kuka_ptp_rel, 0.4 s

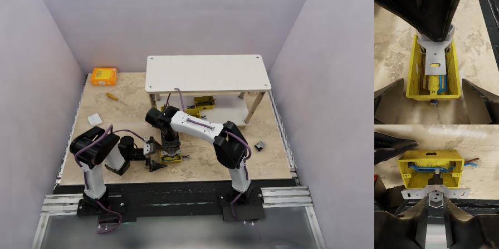R joints 53 113 95 -69 5 50, 210 -4 104, 8 -1 -100, 4 -100 2, 23. L joints -29 113 17 75 57 18, 208 34 31, 5 -98 -19, -100 -5 1, 86. Camera -166 -26 983, 50 -6 -87, -7 -100 3

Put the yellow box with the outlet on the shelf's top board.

R: GRIP(0.0)
L: PTP_REL {A1 -0.06, A2 -0.04, A3 0.05, A4 0.09, A5 -0.06, A6 -0.16}
L: GRIP(44.4)
